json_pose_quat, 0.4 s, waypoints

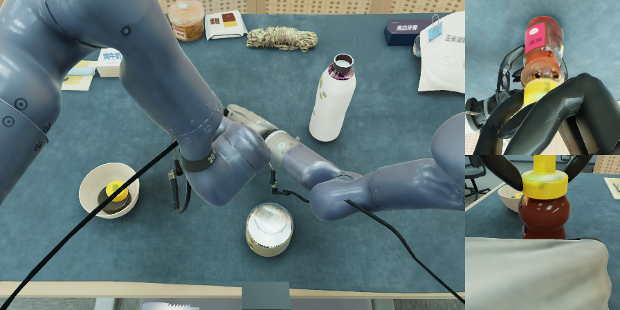R 430 110 53, -24 91 -35, 97 26 0, 57, tips -15 88 127, -24 136 143, -35 75 101, -46 77 80, -64 76 77. L 428 120 136, 29 -37 -88, 78 63 0, 43, tips 3 89 126, 19 127 146, 28 73 100, 37 82 77, 52 86 66. Camera 4 10 706, 52 7 -85, 7 -100 -4
{"right": {"position": [0.430, 0.110, 0.053], "rotation": [0.454, -0.500, -0.650, -0.347], "gripper": 0.057, "thumb": [-0.015, 0.088, 0.127], "index": [-0.024, 0.136, 0.143], "middle": [-0.035, 0.075, 0.101], "ring": [-0.046, 0.077, 0.080], "little": [-0.064, 0.076, 0.077]}, "left": {"position": [0.428, 0.120, 0.136], "rotation": [0.215, 0.418, 0.876, -0.106], "gripper": 0.043, "thumb": [0.003, 0.089, 0.126], "index": [0.019, 0.127, 0.146], "middle": [0.028, 0.073, 0.100], "ring": [0.037, 0.082, 0.077], "little": [0.052, 0.086, 0.066]}}

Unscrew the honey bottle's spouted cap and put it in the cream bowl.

{"right": {"position": [0.431, 0.109, 0.054], "rotation": [0.439, -0.527, -0.627, -0.369], "gripper": 0.013}, "left": {"position": [0.427, 0.118, 0.140], "rotation": [0.238, 0.186, 0.952, -0.047], "gripper": 0.000}}
